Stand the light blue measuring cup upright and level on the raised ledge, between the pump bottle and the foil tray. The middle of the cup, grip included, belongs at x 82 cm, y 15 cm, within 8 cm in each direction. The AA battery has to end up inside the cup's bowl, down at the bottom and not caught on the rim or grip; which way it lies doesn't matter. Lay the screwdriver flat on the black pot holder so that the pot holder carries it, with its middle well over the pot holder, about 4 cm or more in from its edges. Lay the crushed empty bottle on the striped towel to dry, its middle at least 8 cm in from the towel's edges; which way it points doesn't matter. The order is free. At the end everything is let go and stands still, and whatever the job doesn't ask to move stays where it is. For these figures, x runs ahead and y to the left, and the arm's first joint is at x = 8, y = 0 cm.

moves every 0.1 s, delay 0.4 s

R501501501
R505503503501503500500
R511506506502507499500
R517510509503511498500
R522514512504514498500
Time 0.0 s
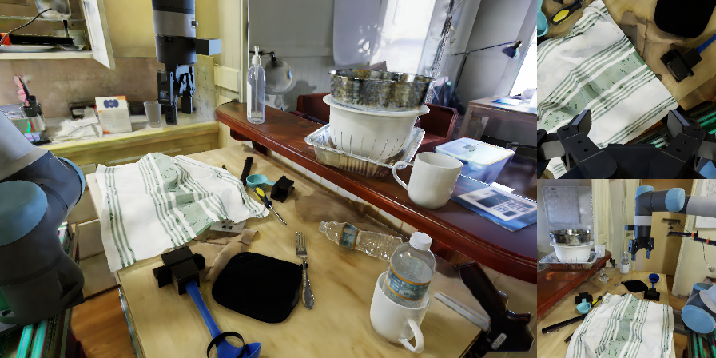C527 R454545406496600500493500400085

R527517515505516499500
R531521517506519499500
R534524519507522499500
R536527520508524499500
R537528521509526500500
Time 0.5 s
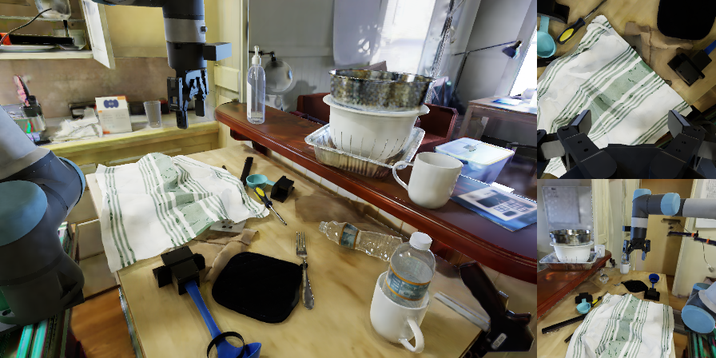C527 R462548410499600505478504402085

R538530522509527501500
R538532523510528501500
R537533523511528502500
R535534523513529503500
R533534522513529504500
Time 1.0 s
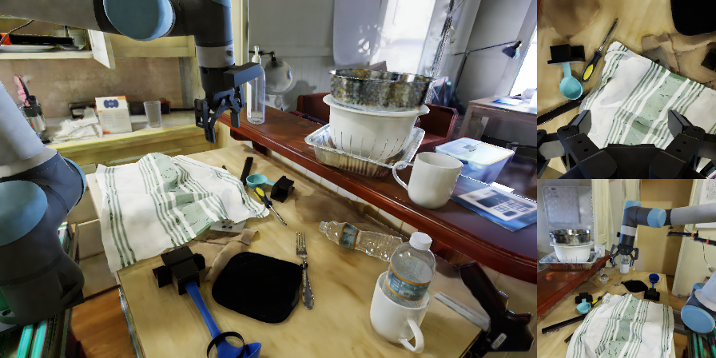C527 R478558419505599516446517418085

R531535521514529505500
R528534520514528506500
R525533519515527506500
R522532518514526507500
R519531517514524508500
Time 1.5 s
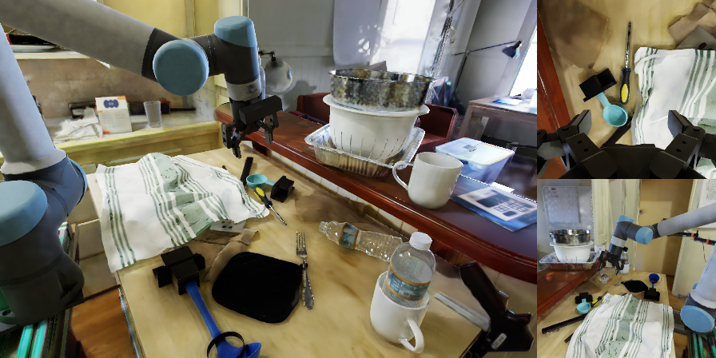C527 R496572430514594531415527454085

R516530516514523509500
R513528514514521508500
R510525512513520508500
R507523510512518508500
R505521509511516508500
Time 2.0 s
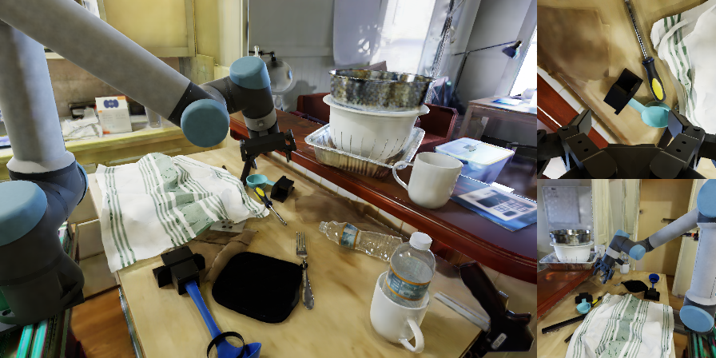C527 R508585439521587545403524499085

R503519508510513508500
R502516506508511507500
R500514504507508506500
R499511503505506504500
R498508502503504503500
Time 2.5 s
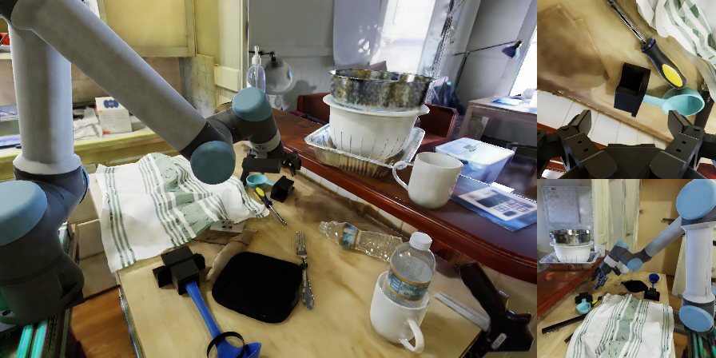C527 R512594444526580555405510530085

R498505500501502502500
R497504499
R497504499
R497504500
R497504500
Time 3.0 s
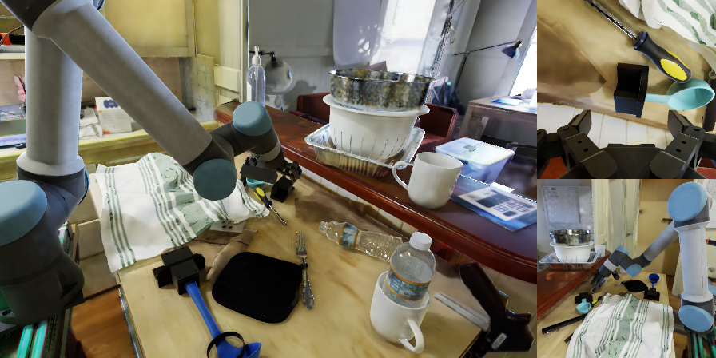C527 R514597446527576559409501541085

R498503500
hold
hold
hold
hold
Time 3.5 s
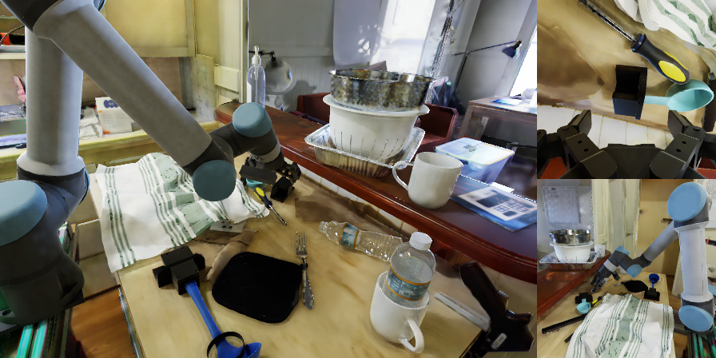C527 R513598446527577559409500541085

R502503504500500500481
R505506508500500500481
R507508510500501500481
R507508510
R506509510
R506509511
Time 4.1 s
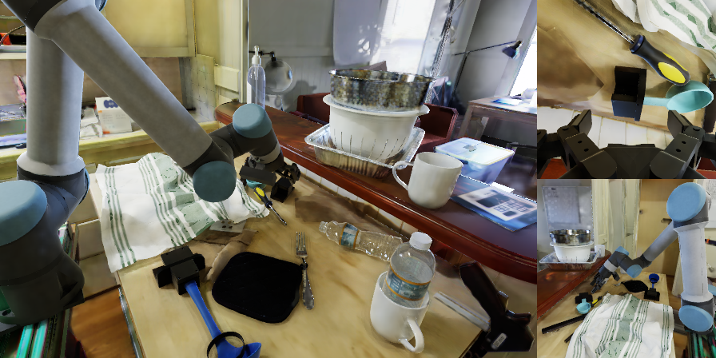C527 R513599447526577559409500541077

R506509510
R506509510
R505508508
R504506507
R503502504500500500460
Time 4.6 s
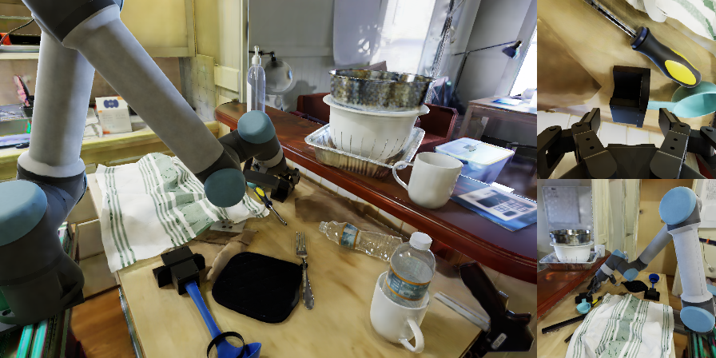C527 R515604451527577558409499542066

R503500503500500500460
R502498501500500499460
R502498501500500499460
R501499501500500499460
R501499501500500500460
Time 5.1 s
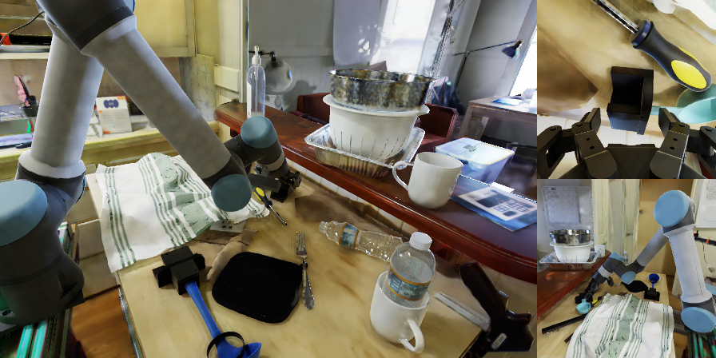C527 R517607454526577558409499542058

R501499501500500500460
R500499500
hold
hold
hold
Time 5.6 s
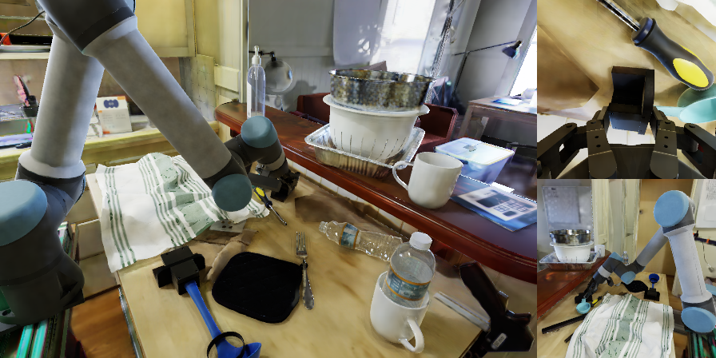C527 R517607454527577558409500542044

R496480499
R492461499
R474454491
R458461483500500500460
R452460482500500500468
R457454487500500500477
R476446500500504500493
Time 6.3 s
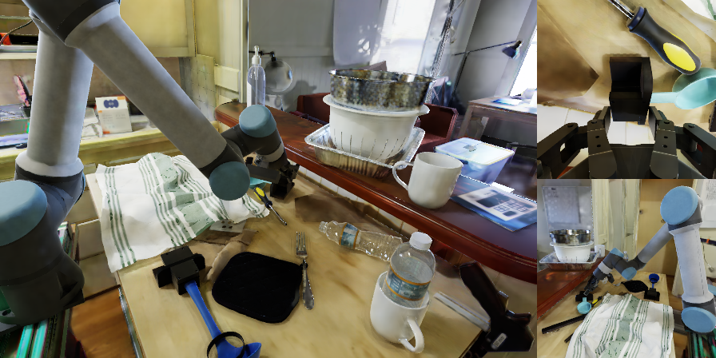C527 R515599453527577558409500542037

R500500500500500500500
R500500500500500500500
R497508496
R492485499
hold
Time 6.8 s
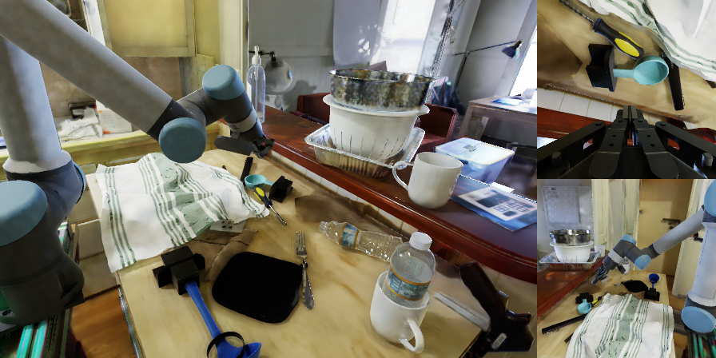C527 R499579449528577558410500544001

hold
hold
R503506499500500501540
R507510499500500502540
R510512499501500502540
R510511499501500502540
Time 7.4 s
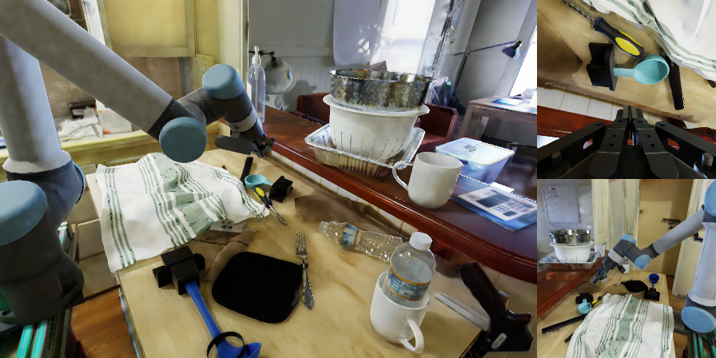C527 R498580449528577558410500543001

R511511499501500502540
R511511499501500502530
R512511499501500502518
R511511499501500502506
R512511500501500502500
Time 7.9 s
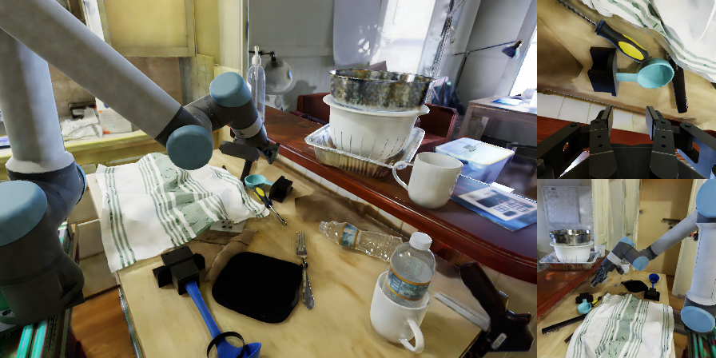C527 R501584448525577559410497543044

R512512500501500502500
R512511499501500502500
R512511499501500502500
R511511499501500502500
R511512500501500502500
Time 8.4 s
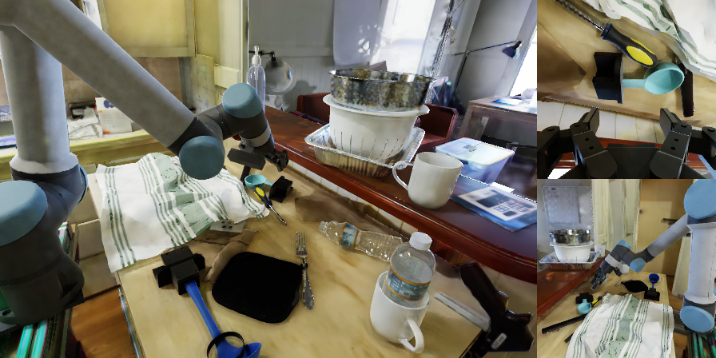C527 R505590448523577560410494542068

R511512500501500502500
R512512501501500502500
R511512501500500502500
R511512502500500502500
R509512503501500502500
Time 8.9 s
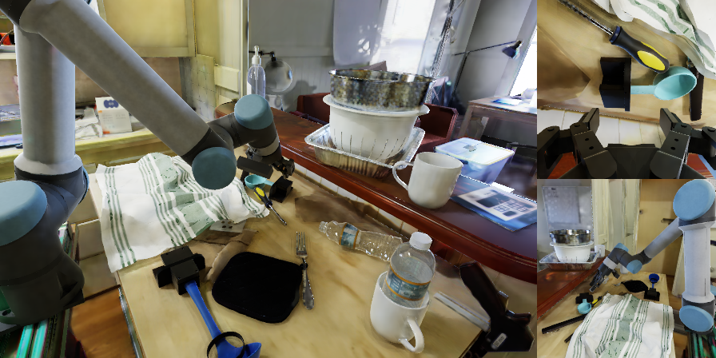C527 R510595448520577561410490542068

R508512505501499503500
R506512506
R507512507
R505513509
R504512509
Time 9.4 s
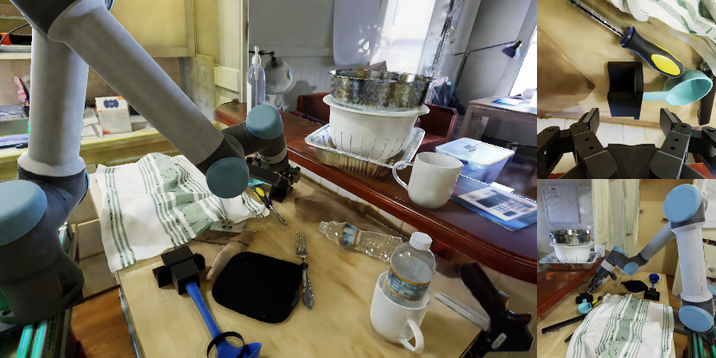C527 R514600450517577561410487542068

R503511508
R503509507
R503507506
R502505504
R501502502500500499460
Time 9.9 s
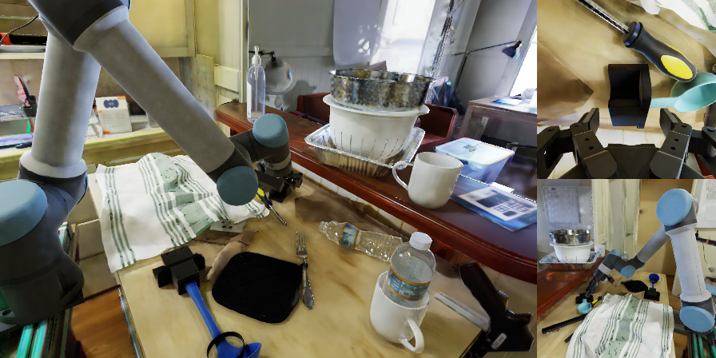C527 R516606453516577562410485541068

R501501501500500499460
R501501501500500500460
R500501501500500501460
R500501501500500500460
R500501500500500500460
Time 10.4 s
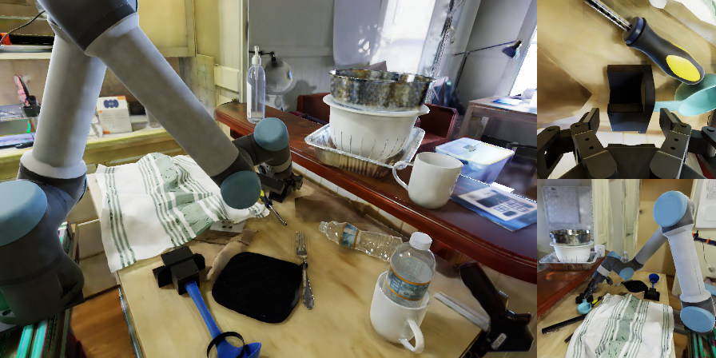C527 R516608455516577562410486541060

R500501500500500500460
hold
hold
hold
hold
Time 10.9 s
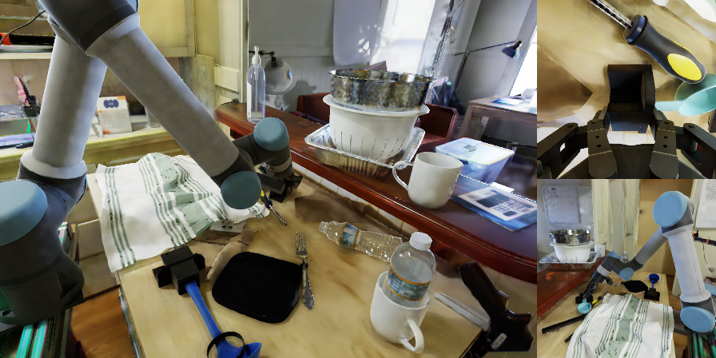C527 R517608455516577562410486541043

R497485500
R496469500
R478458493
R462458485
R454453484500502499490
R459448488500504499490
R477440501500510499490
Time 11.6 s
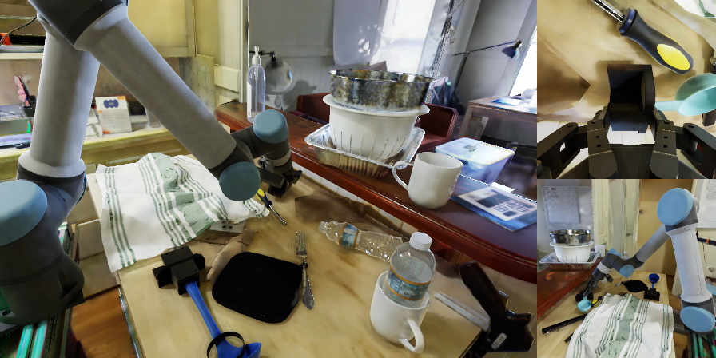C527 R516604455516577562410485541043

R491437510500514499490
R506434519501518499490
R512436521501518499490
R510458515500512499490
R504480507500505499490
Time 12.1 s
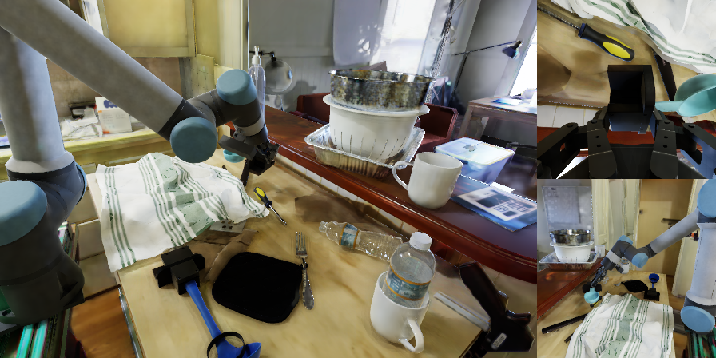C527 R499580451520577560414485548043

R500496500
R500495500
R500496500
R501496500
R501497500
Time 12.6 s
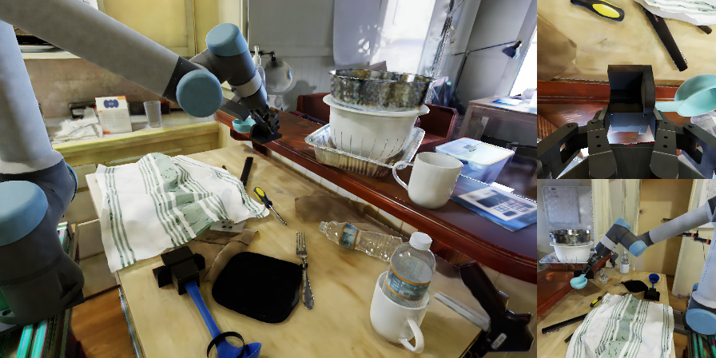C527 R502562457531577555424485564043

R500498500
hold
hold
hold
hold
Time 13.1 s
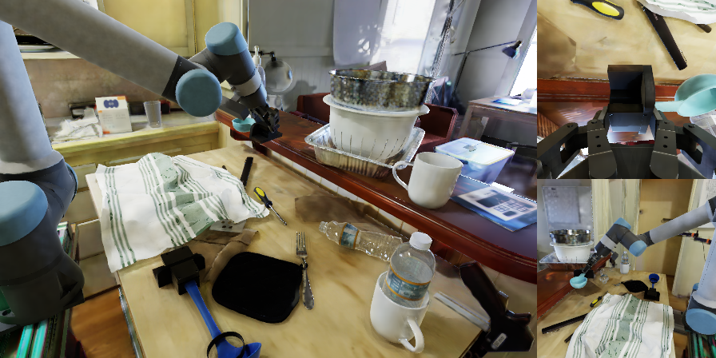C527 R502561457532577555424486563043

R509499507
R530497525500502500490
R554499550499505500490
R565504569499506500490
R559511572500506500490
R540512554501504500490
R518508527
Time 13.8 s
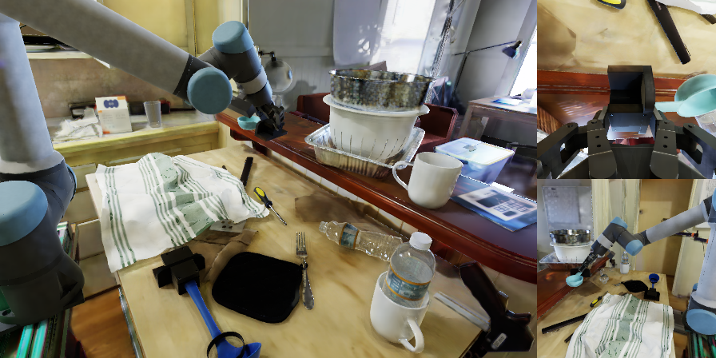C527 R508560462533577555425486565043

R504504508
R500502501
R500502501
R500502501
R500502501
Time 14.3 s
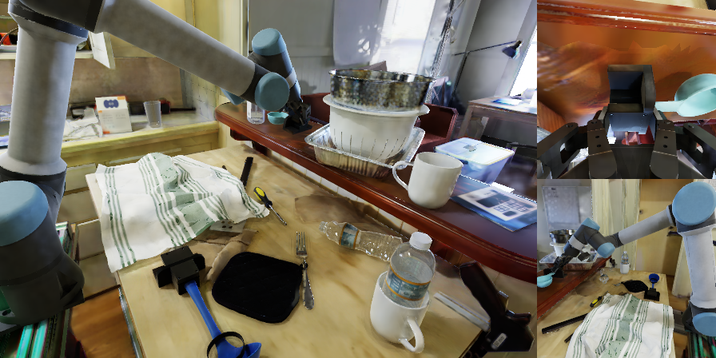C527 R528563485537577553430486570043

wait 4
R500506501
R500512501499500501490
R499513501
R499510500
R499507500
R499507499
R499505499500500500523
R499503499500500500523
